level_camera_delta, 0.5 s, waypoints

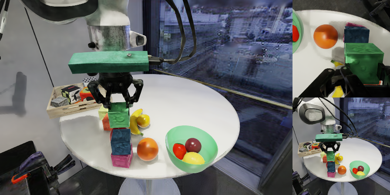R -78 223 323, 0 100 0, -100 0 -7, 45. Camera 400, 0 48 88, 100 1 0

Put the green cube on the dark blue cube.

R500502480500497500459
